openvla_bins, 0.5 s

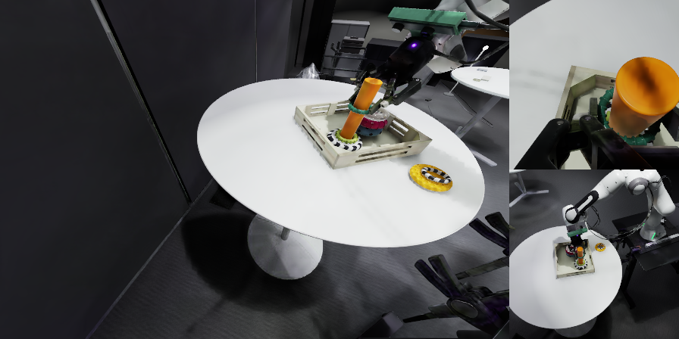R 281 -169 465, -65 70 30, -42 -65 63, 64. Camera 350, 1 -69 -72

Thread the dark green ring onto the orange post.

126 152 153 128 128 128 68
